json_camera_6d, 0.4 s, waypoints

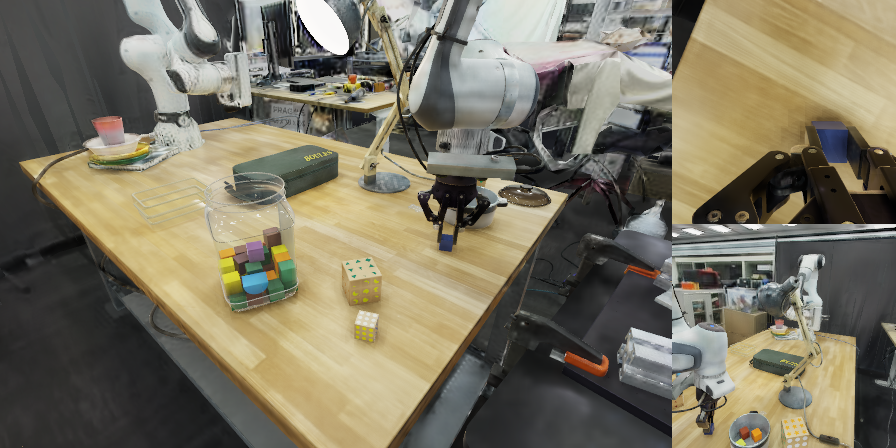R 223 25 700, -2 93 36, -97 -11 22, 24. Camera 395, -2 -87 -49
{"arm": {"position": [0.223, 0.025, 0.700], "rotation": [-0.248, 0.345, -0.905, -0.968, -0.112, 0.223], "gripper": 0.024}}

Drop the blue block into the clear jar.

{"arm": {"position": [0.206, -0.019, 0.671], "rotation": [-0.239, 0.346, -0.907, -0.971, -0.107, 0.215], "gripper": 0.000}}
